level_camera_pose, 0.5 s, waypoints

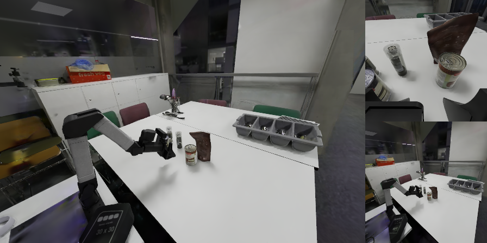R -107 506 644, 73 42 54, 60 0 -80, 74. Camera 586, -3 41 91, 100 6 0
R473626411573542554560500420074

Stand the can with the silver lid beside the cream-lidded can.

R442622430570539560565499424073
